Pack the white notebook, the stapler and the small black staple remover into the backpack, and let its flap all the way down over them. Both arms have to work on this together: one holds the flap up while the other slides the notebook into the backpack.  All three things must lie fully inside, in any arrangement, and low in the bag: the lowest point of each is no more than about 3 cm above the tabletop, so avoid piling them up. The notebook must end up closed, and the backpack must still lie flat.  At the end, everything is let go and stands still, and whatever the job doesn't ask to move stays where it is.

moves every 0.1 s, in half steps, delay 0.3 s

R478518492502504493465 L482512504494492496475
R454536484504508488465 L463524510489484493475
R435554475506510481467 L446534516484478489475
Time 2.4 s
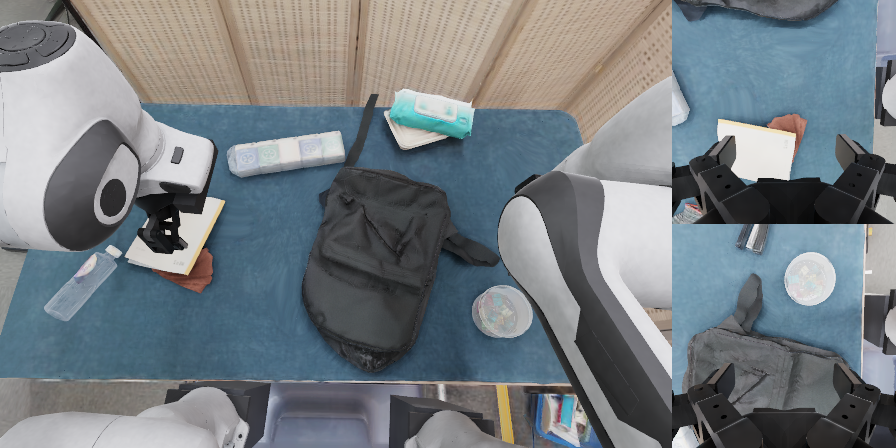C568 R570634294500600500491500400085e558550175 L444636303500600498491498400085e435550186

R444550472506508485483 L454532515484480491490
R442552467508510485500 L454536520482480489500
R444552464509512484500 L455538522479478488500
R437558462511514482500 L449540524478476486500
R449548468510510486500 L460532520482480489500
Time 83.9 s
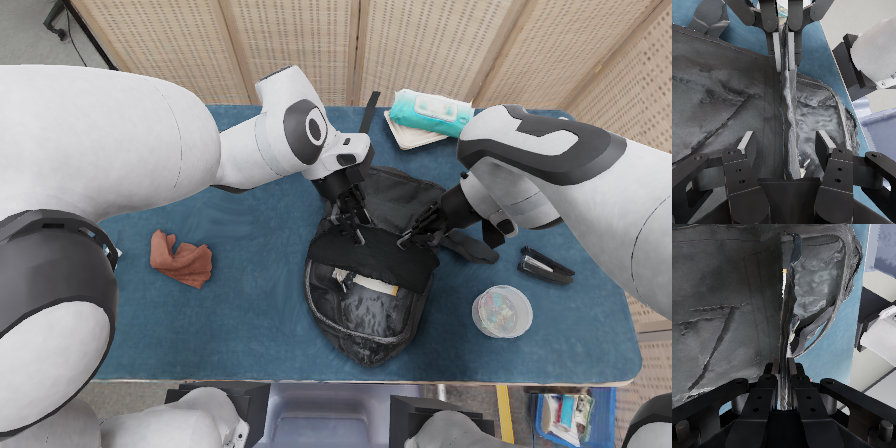C568 R536672307437574475474451417005e564545233 L517673313545575451474459413052e443552259

R502500499500500500540 L499500498500500500463
R500500500500500500540 L499500498500500500479
R500500500500500500527 L499500498500500500489
R500500500500500500514 L499500496498500501492
R500500500 L499500496498500501492
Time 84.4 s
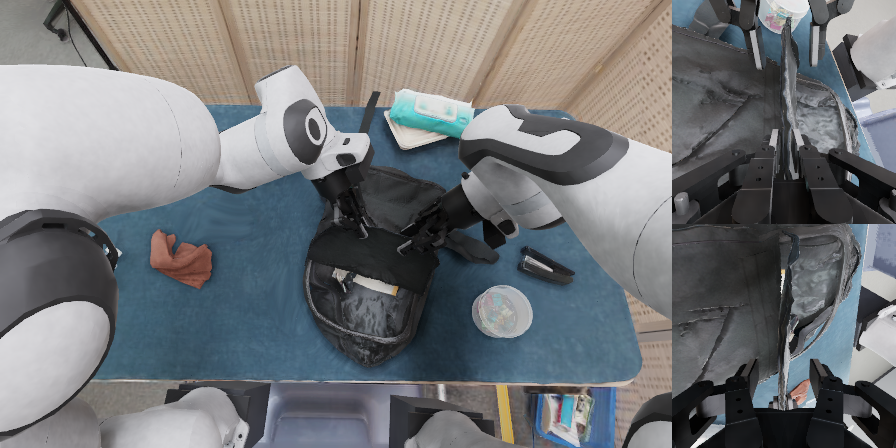C568 R536672307437574475474450417052e564545233 L517673313545575452474459413010e443552259

L499500496498500501492
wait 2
R498500501
R498500501
R498500501
R498500501
R508490504
R517478507
R542462511501500497500
R566450516502500493500
R566450514504502492500
R576462506506504485500
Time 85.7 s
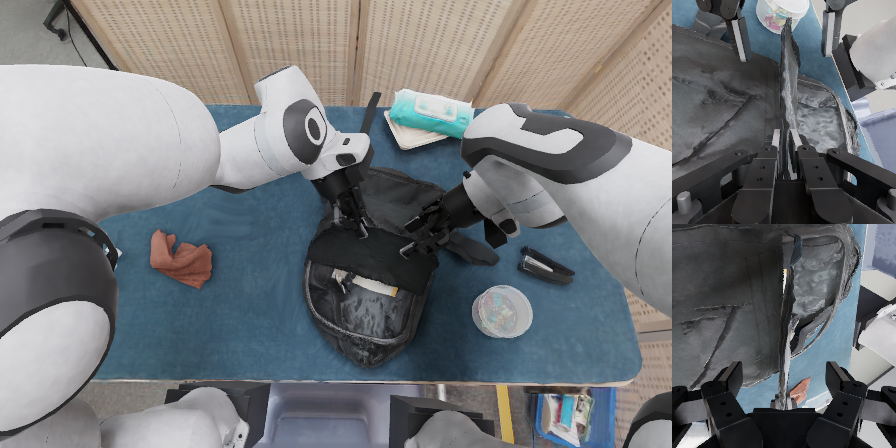C568 R537671307437573475475450417072e564545233 L517673312545575451473459413008e443552259

R582478498506504479500
R588490492506504475500
R592498492508506474500 L500498500
R595502493509506472500 L500496500
R598506490509508472500 L501494502
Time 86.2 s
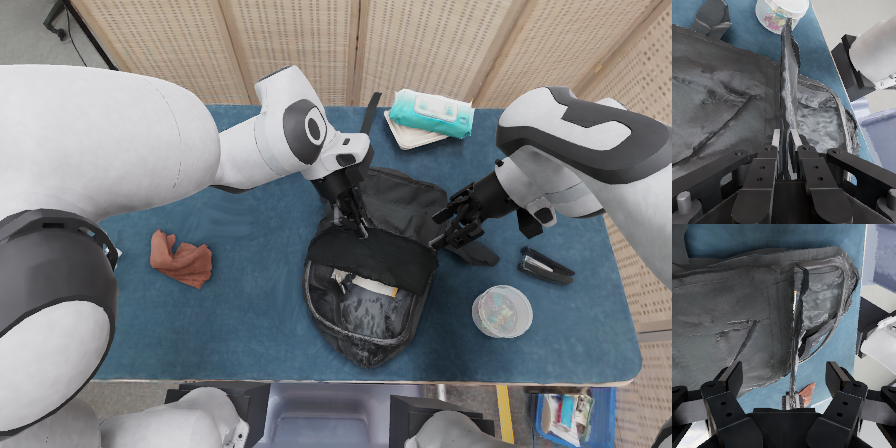C568 R551665310442578477472454416072e566545230 L517673312545575451473459413008e443552259

R566504488508506478500 L501494502
R565508487508506478500 L501484504
R569512485509506476500 L500474506497500499492
R582516485512506473500 L501464508
R590522485511506471500 L501468510
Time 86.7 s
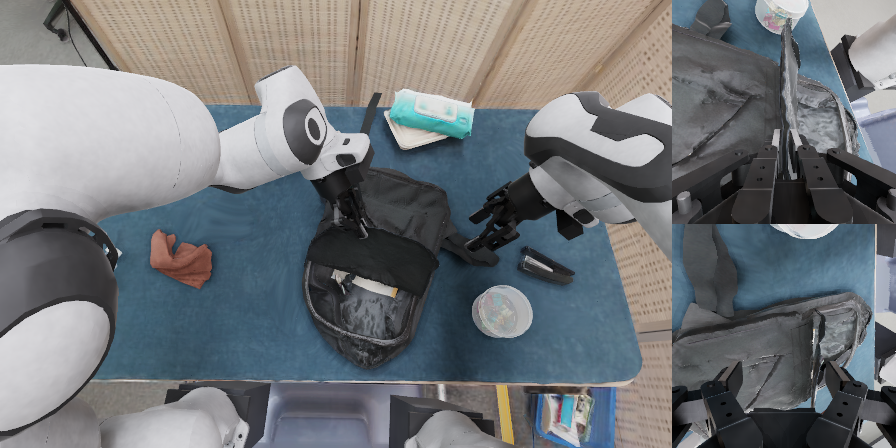C568 R569666310453586481465462414072e567544227 L517673312545575451473459413008e443552259

R592524484511506471500 L499474511
R590526485512506473500 L501482508
R586532486512506473500 L501486508
R586536486512506473500 L500486506
R584540487510506473500 L500486506
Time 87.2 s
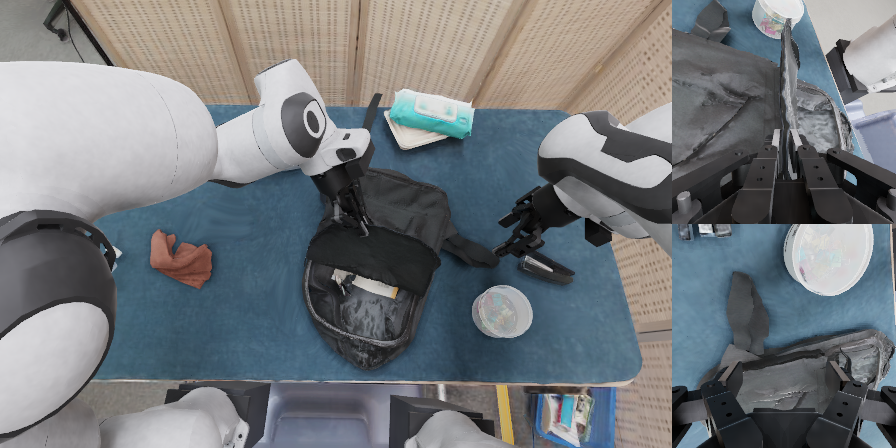C568 R585670309467593486459472413072e568544226 L517670312545573449473457414008e443552259

R584546487510506473500 L500488506
R585552490508506474500 L500490506
R582554492509506476500 L500494506
R559544495506504481500 L500498506
R552540497505504484500 L499500504
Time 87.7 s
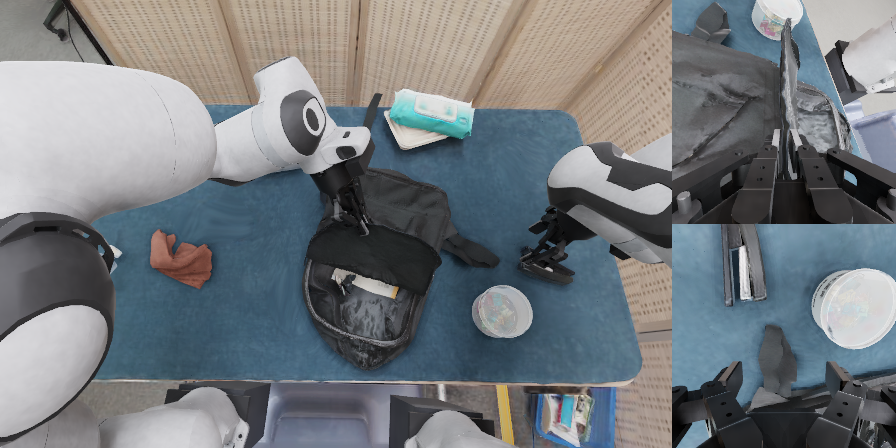C568 R602676307481598493453485413072e570544226 L517669312545573449473457414008e443552258

R544532498505502484500 L499502504
R540528499506502485500 L499502504
R535526499504504488500 L499502504
R530524496504504488500 L499502504
R527522497503504491500 L499502504
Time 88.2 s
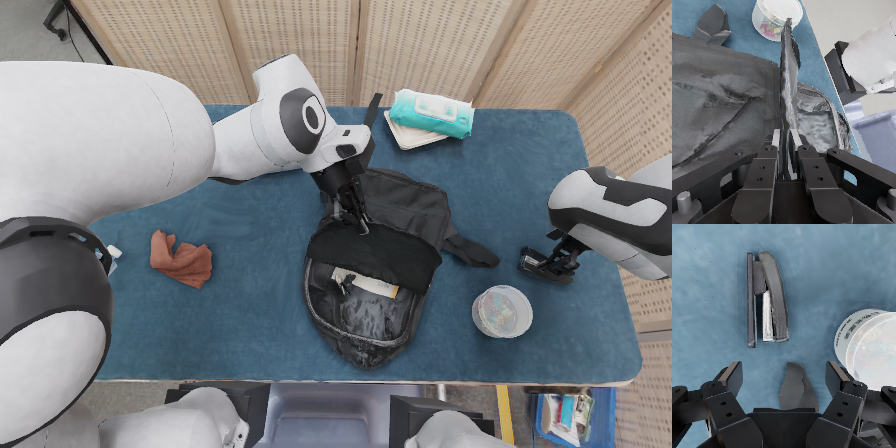C568 R614682306491600496451493413072e572545230 L517668313545573449473457414008e443551258

R522520497503504491500 L499504504
R518518498503504491500 L499504504
R519516500503504491500 L499504504
R518516498504504492500 L499504504
R512514498504504492500 L501504502
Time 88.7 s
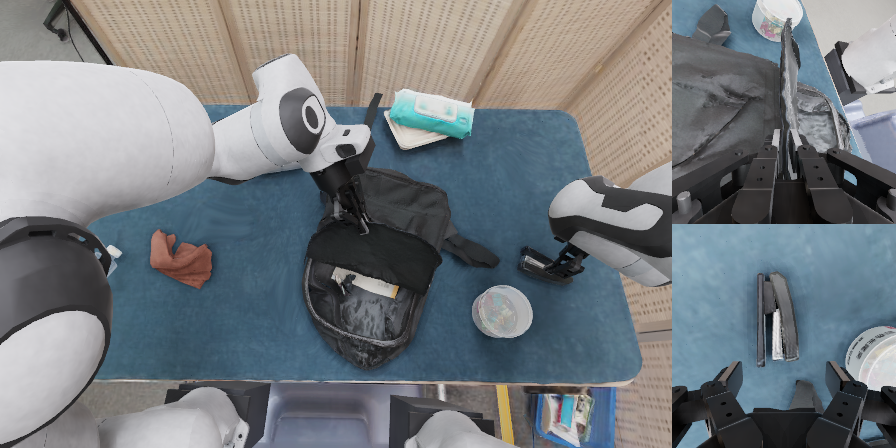C568 R619685306496600498451496413072e574546232 L517668313545573449473457414008e443551258

R510512499503502495500 L501502502
R504510499503502495500
R502508499
R502508499
R502508499
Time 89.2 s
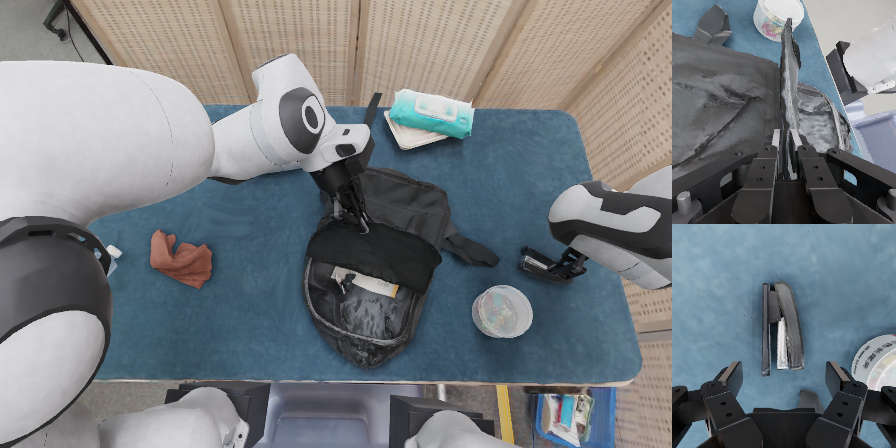C568 R621686306498600498450498413072e574546233 L517668313545574450473458413008e443551258

R502508499
R499506498
hold
hold
hold
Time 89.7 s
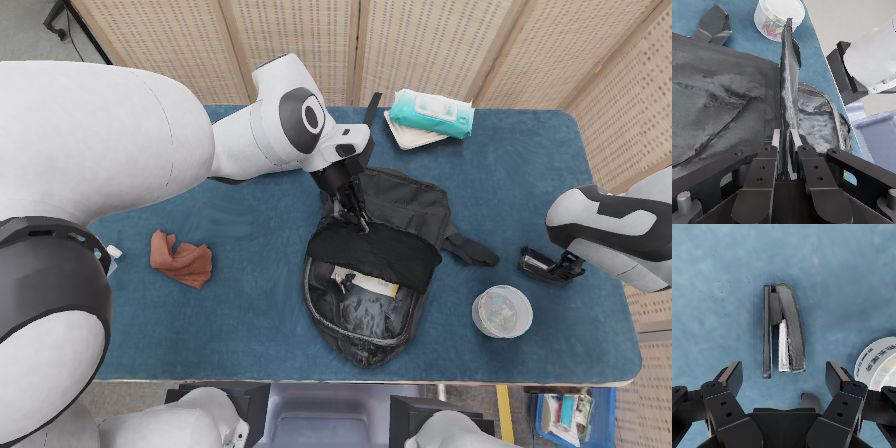C568 R622687306500600499450499414072e575546233 L517668313546574450473458413008e443551258

hold
hold
hold
R508520497
R516540492500496500500
R523560488
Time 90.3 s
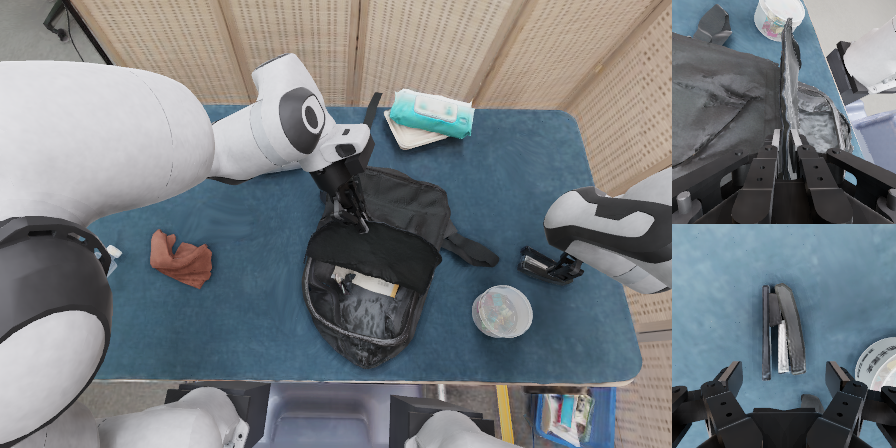C568 R622688305500600499449499414072e575547234 L517668313546574450473458413008e443551258

R525572487500492500500
R518560492499492503500
R511552496499494504500
R505542503501494504500
R505534509503496503500
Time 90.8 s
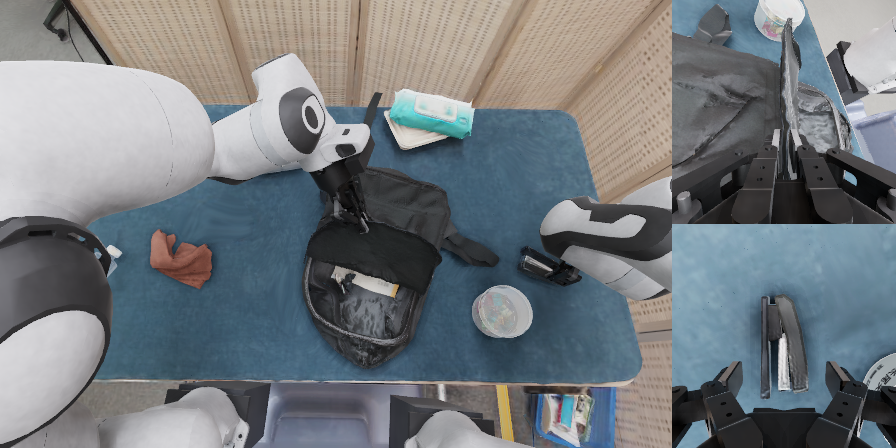C568 R625694304502600499450500413072e577549238 L517668313546574450473458413008e443551258

R504524511
R504522511
R504520511
R506522511
R506522511
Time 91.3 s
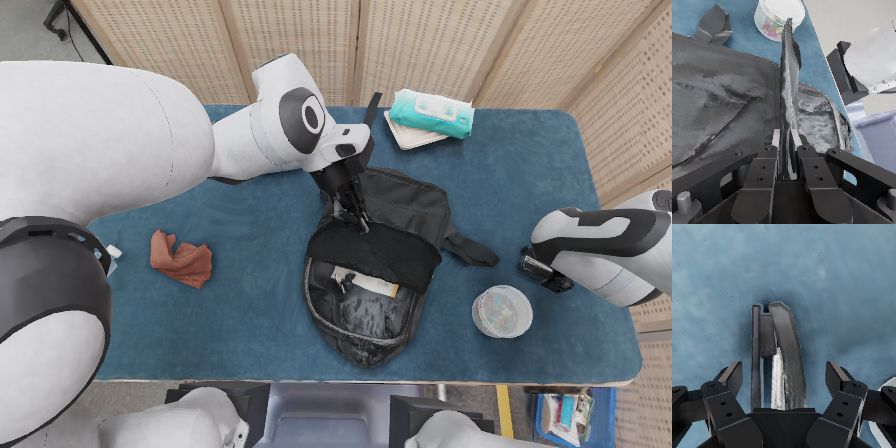C568 R625702302502600498451500413072e580552244 L517668313546574450473458413008e443551258

R506524511
R506522513
R508516512
R509510514
R509506514
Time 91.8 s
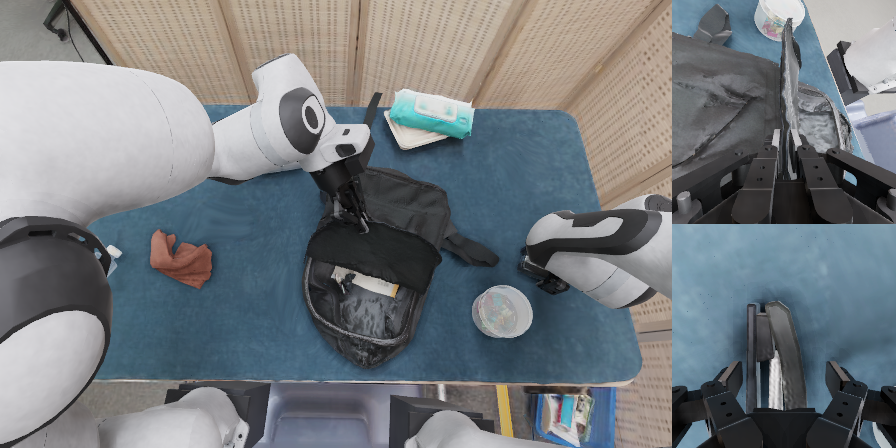C568 R625705302502600499451500413072e582553246 L517668313546574450473458413008e443551258

R509502514
R506502513
R506502513
R506504511
R504504507
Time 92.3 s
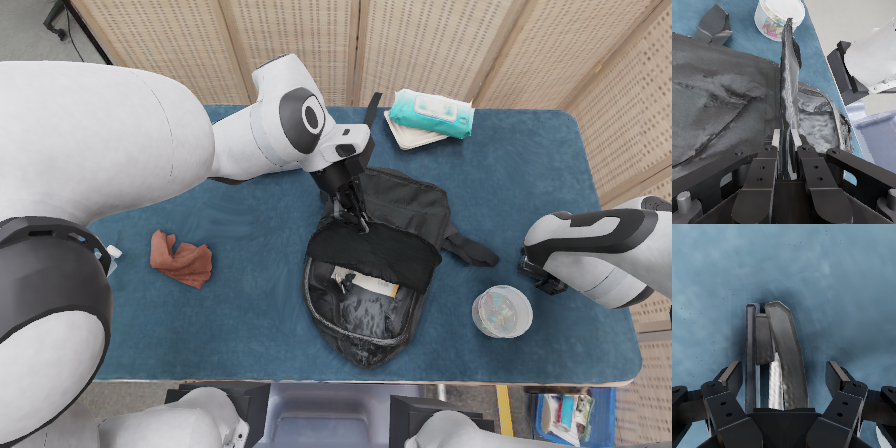C568 R625706302502600499452500413072e582554247 L517668313546574450473458413008e443551258

R501504502
hold
hold
R497496499
R497496499
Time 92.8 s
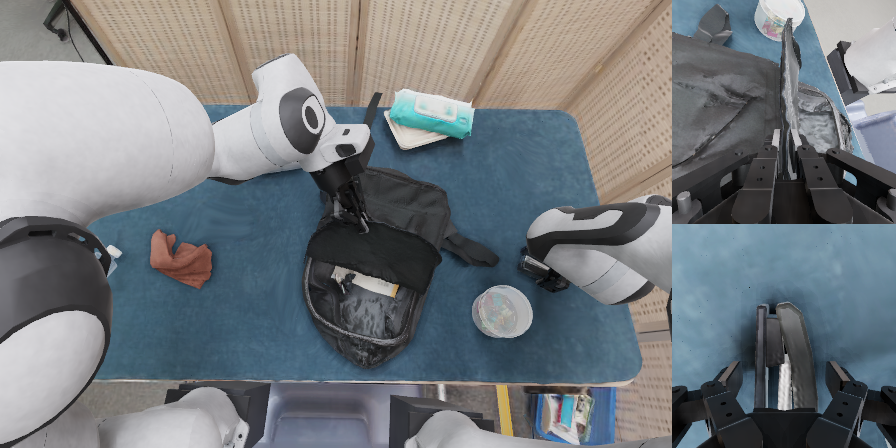C568 R626707304501600500452500412072e583555249 L517668313546574450473458413008e443551258

R497496499
R497496499
R497496499
R499496498
R500496500
R500496500
R500496500
R499496498
R499496498
R499496498
R499496498
R499496498
R499496498500500500460
R499498498500500500460
R499500498500500500460
R499500498500500500460
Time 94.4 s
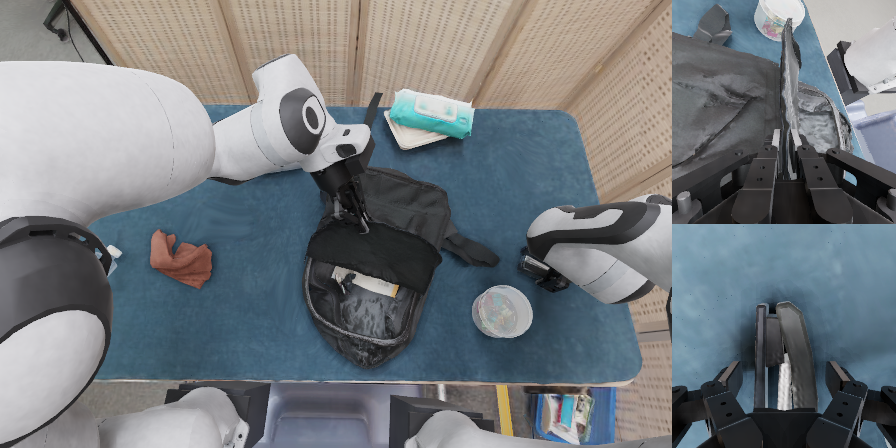C568 R626707304500600500452500412071e583555249 L517668313545574450473458413008e443551258

R499502496500500500460
R499502498500500500460
R499502498500500500460
hold
hold
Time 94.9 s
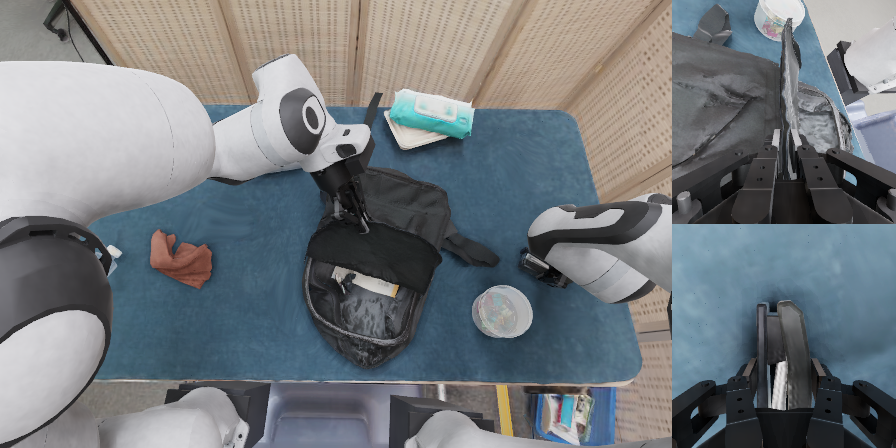C568 R626707304500600499452500412043e582554248 L517668313545574450473458413008e443551258

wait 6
R499462498500508500490
R499424498500514500490
R497388497500522500490
R492362496499526498490
R468372481497528497490
R446394463492530494490
R444430460492524494490
R435458452490524495490
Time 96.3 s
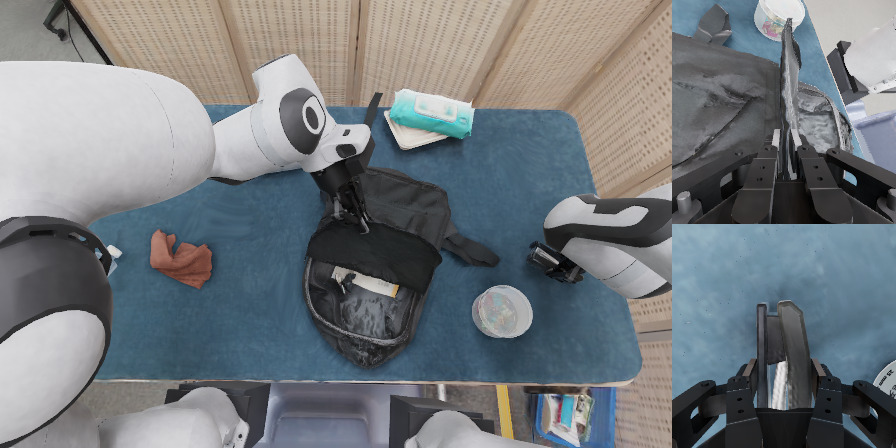C568 R626695304498600499444498417043e579550240 L517668313545574450473458413008e443551258

R432476447487526494490
R426482443485528494490
R442484458489520493490
R440480459489520493490
R439476457489522491490
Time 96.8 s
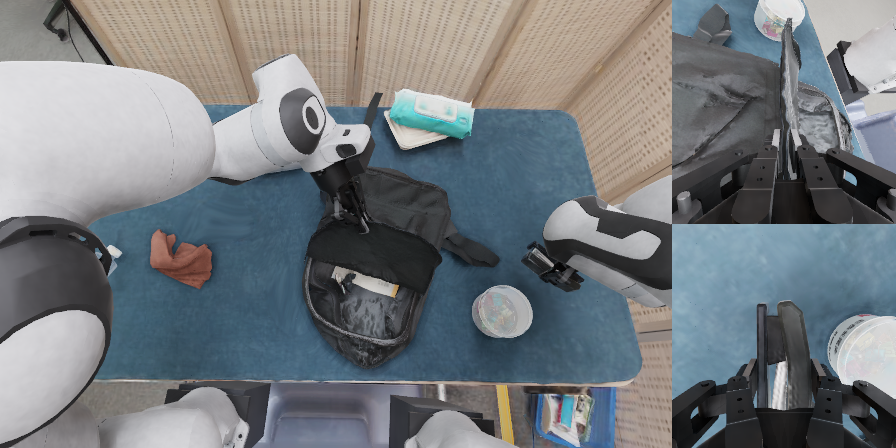C568 R614685297497600494432494427043e571544225 L517668313545574450473458413008e443551258

R430474450487526492490
R446476459490520491490
R444474458490520491490
R440474455490524491490
R432474449489526491490
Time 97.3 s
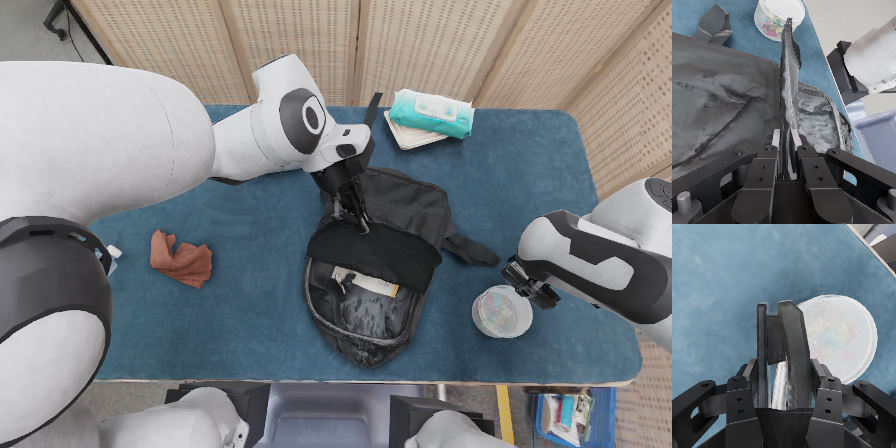C568 R601684289495599487422488438043e566543218 L517668313545574450473458413008e443551258

R446478459490522491490
R440478461491522492490
R434478461491526492490
R422478457492528494490
R437480469494522494490
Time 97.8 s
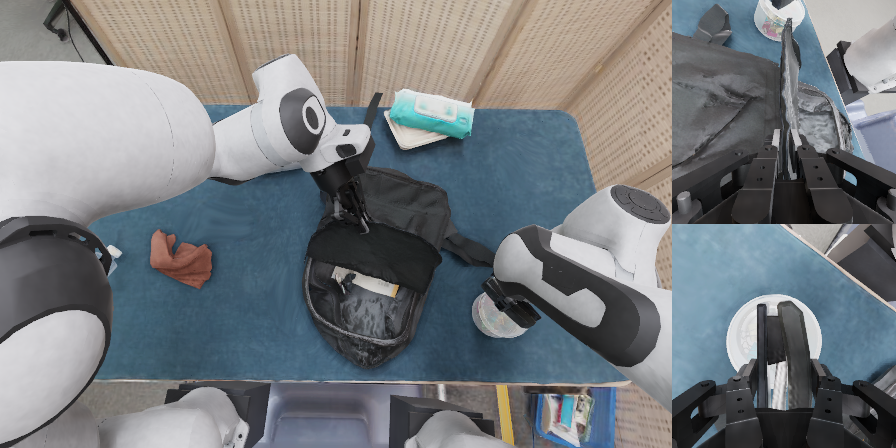C568 R589683280494598480415485449043e562542209 L517668313545574450473458413008e443551258

R433480470493522492490
R427482470493524492490
R416484469493528492490
R437486477495520491490
R435488482494520489490
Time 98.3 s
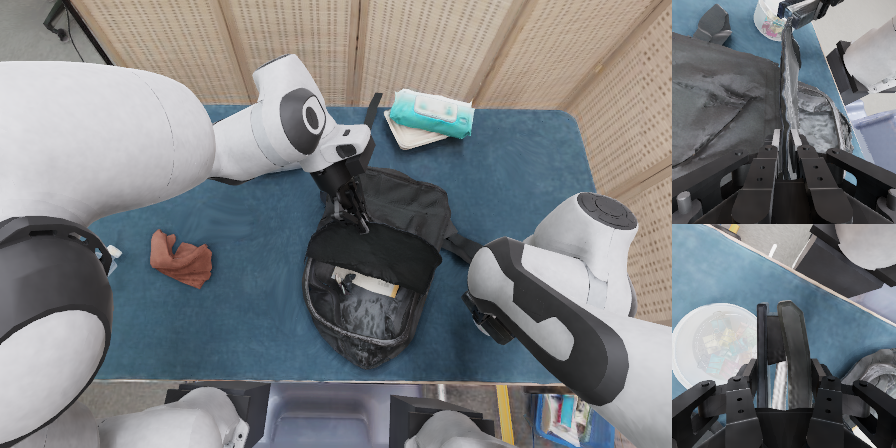C568 R577681273493596475409483461043e558543202 L517668313545574450473458413008e443551258

R429490484494522489490e500506468
R415494484494524487490e502504476
R406498489493522485490
R401500493493520485490
R402502497492520484490
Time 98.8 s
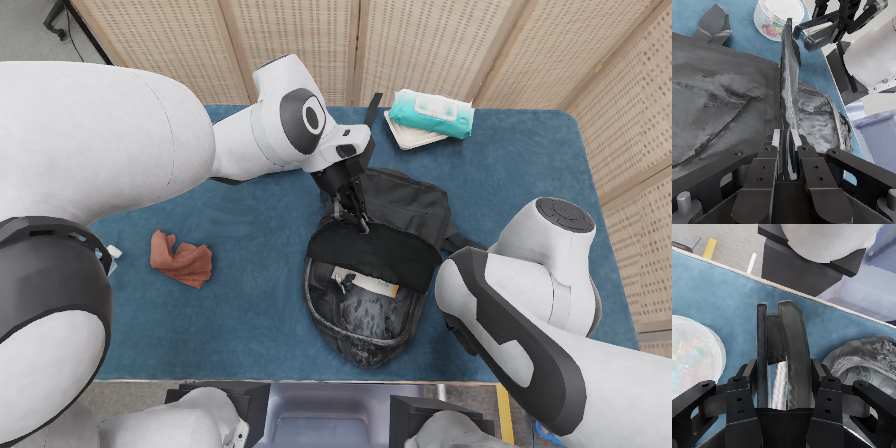C568 R563681269492595471405484473043e556544197 L517668313545574450473458413008e443551258

R429502501494516487490
R429506507492514488490
R420510514492516488490
R405514519489518487490
R417512522490514491490
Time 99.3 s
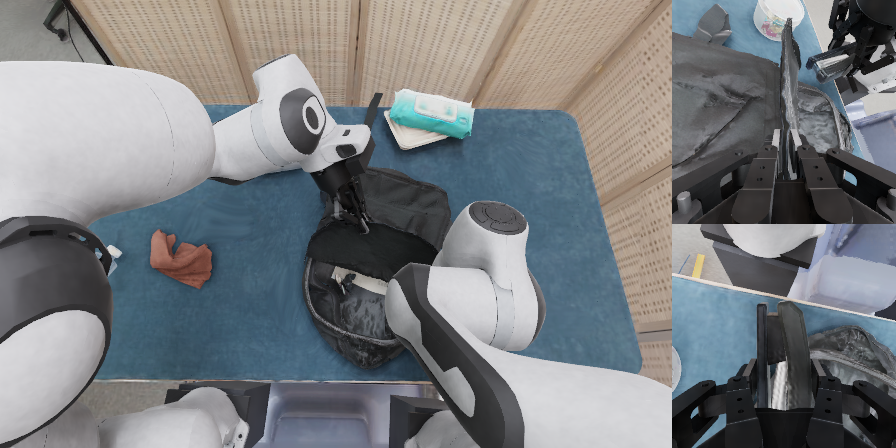C568 R547682266496595468402490483043e555544197 L517668313545574450473458413008e443551258

R410518522490514491490
R406522523490516491490
R406524523490516489490
R417538524490514491490
R430552525492512494490
